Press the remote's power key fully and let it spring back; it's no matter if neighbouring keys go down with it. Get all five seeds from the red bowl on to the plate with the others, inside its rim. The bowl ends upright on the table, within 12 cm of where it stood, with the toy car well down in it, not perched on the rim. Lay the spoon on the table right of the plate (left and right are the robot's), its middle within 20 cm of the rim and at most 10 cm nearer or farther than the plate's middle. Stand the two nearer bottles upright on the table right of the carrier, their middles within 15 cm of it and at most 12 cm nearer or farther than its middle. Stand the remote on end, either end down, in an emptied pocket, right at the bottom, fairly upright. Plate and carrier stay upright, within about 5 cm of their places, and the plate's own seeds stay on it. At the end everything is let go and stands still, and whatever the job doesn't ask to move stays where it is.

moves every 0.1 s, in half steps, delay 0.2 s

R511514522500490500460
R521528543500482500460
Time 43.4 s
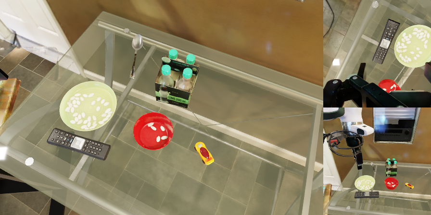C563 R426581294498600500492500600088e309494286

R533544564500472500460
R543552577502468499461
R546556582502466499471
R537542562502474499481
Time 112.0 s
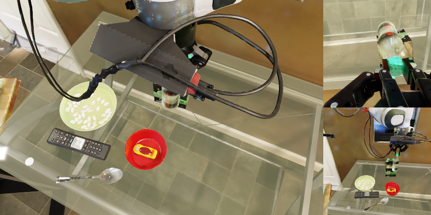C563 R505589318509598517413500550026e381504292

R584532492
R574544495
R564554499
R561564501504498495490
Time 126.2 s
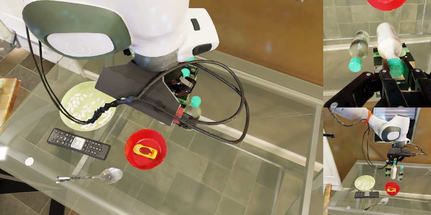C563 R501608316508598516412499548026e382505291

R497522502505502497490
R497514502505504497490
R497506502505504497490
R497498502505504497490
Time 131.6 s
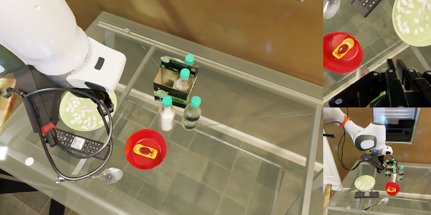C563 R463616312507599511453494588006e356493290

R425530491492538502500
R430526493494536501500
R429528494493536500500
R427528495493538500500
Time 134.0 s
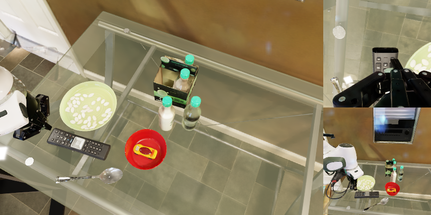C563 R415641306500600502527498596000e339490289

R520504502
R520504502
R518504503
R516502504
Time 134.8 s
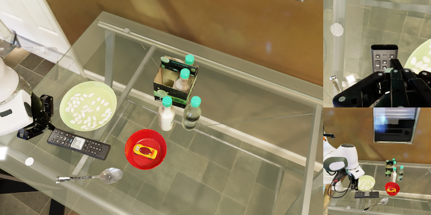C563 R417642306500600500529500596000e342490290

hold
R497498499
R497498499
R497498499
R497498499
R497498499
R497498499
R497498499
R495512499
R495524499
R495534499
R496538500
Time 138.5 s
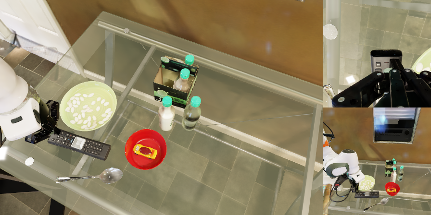C563 R417650306500600500529500596007e353492291

R482466485500498500540
R482474490501498502531
R485478490501498502522
R486480492501498502512
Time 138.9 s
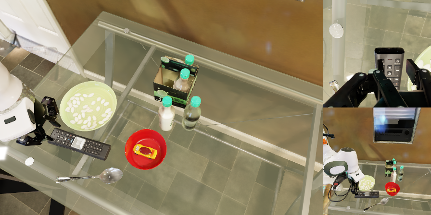C563 R417647304501600500529500596045e348491290

R490480494
R493482497
R498486501
R499494503
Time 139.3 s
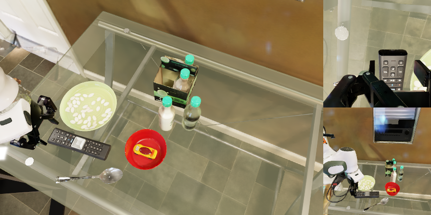C563 R415646303500600500529500596063e345490290

R500500504
R500504504
R500504504
R502504503
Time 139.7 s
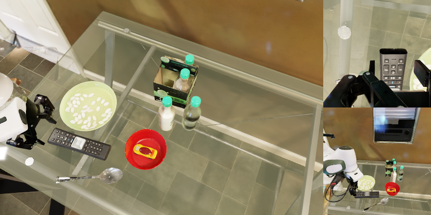C563 R415644303500600500528500596063e342490290

R502504503
R503504501
R503504501
R503504501
R503504501
R504504502
R504502502
R505502501
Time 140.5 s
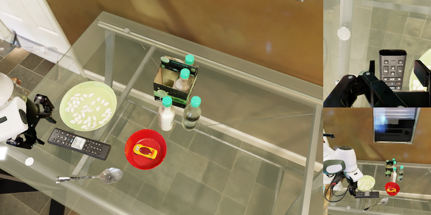C563 R414644303500600500528500596063e342490290

R507500503
R507500503
R505500501
hold
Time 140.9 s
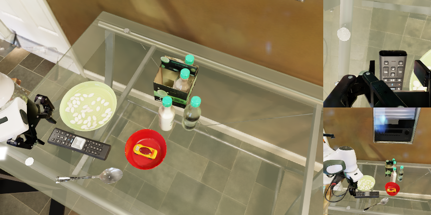C563 R414644303500600500528500596062e342490290

hold
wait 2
R501518502
R504536502500504500500
R501550502
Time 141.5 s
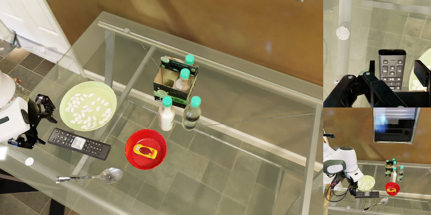C563 R415644303500600500528500596062e344490290

R498558501
R500554500
R502546496
R506532494
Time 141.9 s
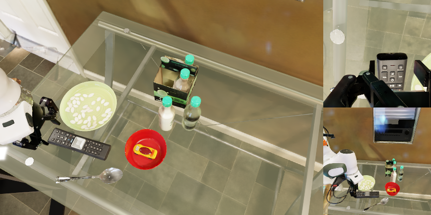C563 R415650304500600501530499595062e351491290

R506522494
R505512492
R505506492
R504502491
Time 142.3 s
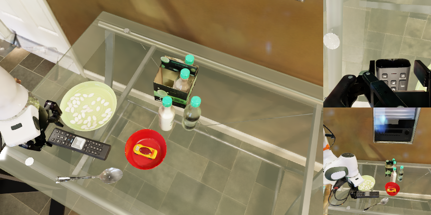C563 R415655305499600501531500595062e358493291

R504500491
R504498491
R503500489
R502500492499498498460
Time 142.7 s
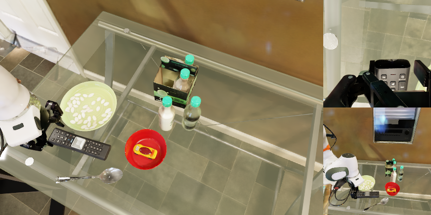C563 R415656305499600501530500595062e360494291

R501500495499498498460
R499500498500500500460
R497500499500500500460
R497500499500500500460
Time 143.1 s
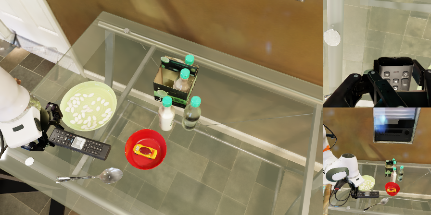C563 R416656304500600500530500595052e360494290

R497500499500500500460
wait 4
R497482499
R497464499
R497434499
R496406500
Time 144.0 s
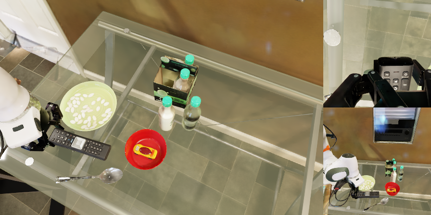C563 R416656304500600500530500595052e359493290

R495392503
R492388507
R488414512
R484442512
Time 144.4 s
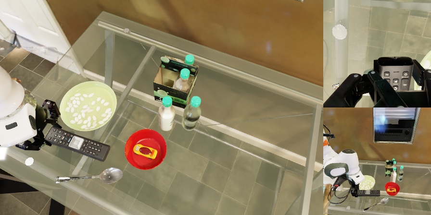C563 R417647302499600500532500595052e349491290

R482466513
R482482513
R485486514
R486486515
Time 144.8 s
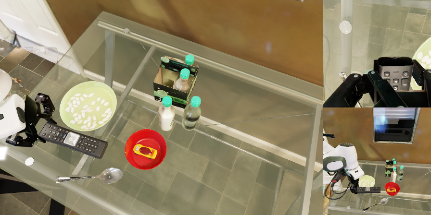C563 R417640302501600499532501595052e338490290

R491486512
R493488509
R498492504
hold
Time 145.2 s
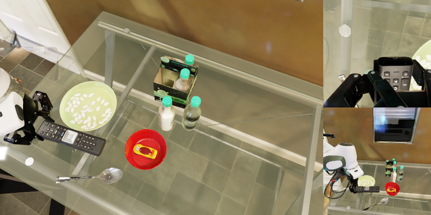C563 R416639303500600500530500595052e336490289

hold
hold
hold
hold
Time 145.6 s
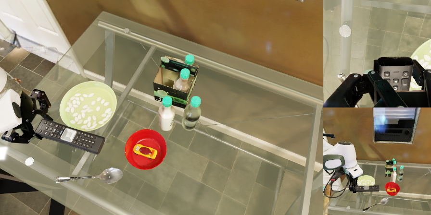C563 R415638304500600500529500596052e334490289

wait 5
R502496499495494503490
R502490499489488504490
R504480500479478508490
R511468496470470509490
R518458494464466510490
R522452494460466510490
R526448494458466508490
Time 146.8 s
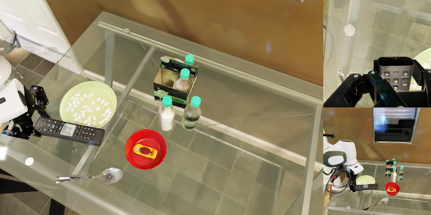C563 R414636305496600491517509598052e333490291

R530448496458464508490
R534448498458464508490
R536450502458464508490
R540452509457464509490
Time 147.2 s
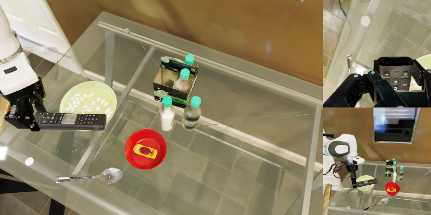C563 R415630306494596472495528596052e333490293

R543454514458464511490
R546454519460464510490
R551454523460462510490
R553454527460462510490
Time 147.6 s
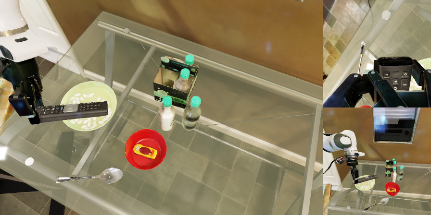C563 R418623307496589454477544587052e335490295

R556452527459460513490
R560452530459460513490
R563452532459460513490
R565452535461460512490
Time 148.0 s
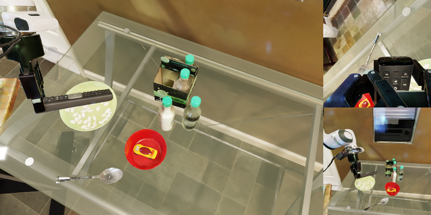C563 R423616310503577436457559568052e343491298

R568452536461460512490
R569452538461460512490
R572452539460460510490
R574452542460460510490
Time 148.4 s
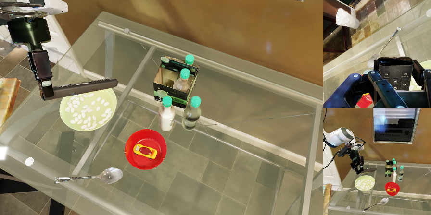C563 R429609315513563424440566545052e351493300

R577452543460460510490
R578452544460460510490
R580452545460460510490
R582452547460460510490
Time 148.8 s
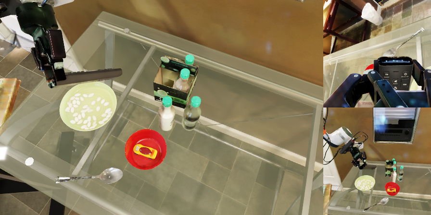C563 R437602319526549417429568518052e358495303

R584452548461460509490
R584452548461460509490
R585452549461458509490
R587454548461458509490
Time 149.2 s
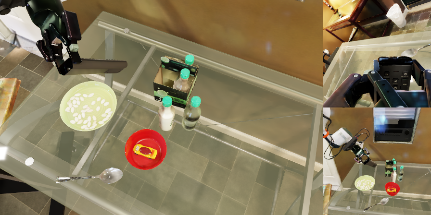C563 R446596324539537416424564493052e363497306

R586454547460460507490
R588456545458460508490
R589458544458460508490
R593460542460460507490
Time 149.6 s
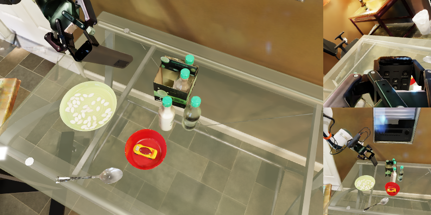C563 R458589331556523421425554462052e367499308

R595464541461458509490
R597470542462458511490
R598474539462456511490
R599480534462456511490
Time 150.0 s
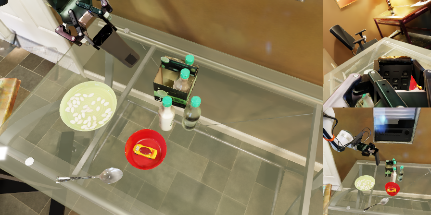C563 R468584335568512428431541441052e368500308

R601486528463454513490
R597494519465456512490
R588498511469460511490
R573498505473466509490
